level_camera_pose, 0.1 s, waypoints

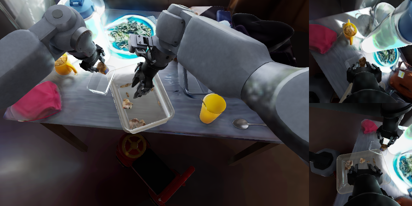R -75 599 349, -43 90 -4, -17 -4 98, 45. L -209 606 461, 0 94 35, 55 -30 78, 33. Camera 697, -1 89 45, 100 1 0
R481650337457590496483496598045 L448651365500594535555470578033

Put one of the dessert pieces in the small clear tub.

R480652337457590497484496599054 L448655366501593536556470577030
